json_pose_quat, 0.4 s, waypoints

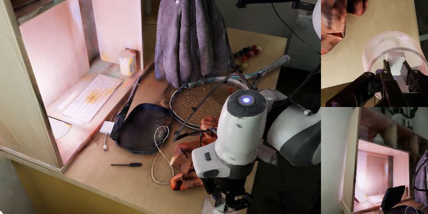R 520 288 75, 0 0 -100, -82 57 0, 22. Camera 648 722 761, 5 -76 -65, -100 -7 0
{"arm": {"position": [0.520, 0.288, 0.075], "rotation": [0.000, 0.464, -0.886, -0.002], "gripper": 0.022}}

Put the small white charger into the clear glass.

{"arm": {"position": [0.518, 0.287, 0.076], "gripper": 0.004}}
